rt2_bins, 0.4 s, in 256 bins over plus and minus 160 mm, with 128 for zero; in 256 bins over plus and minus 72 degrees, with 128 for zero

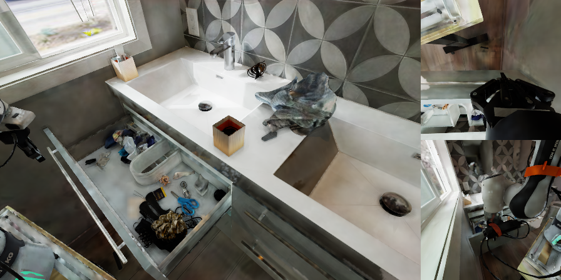R 245 301 -91, 2 2 -100, 28 96 2, 0. Camera 118 -495 448, 61 36 -71, 46 -89 -6

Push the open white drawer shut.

0 145 123 121 128 128 128 255
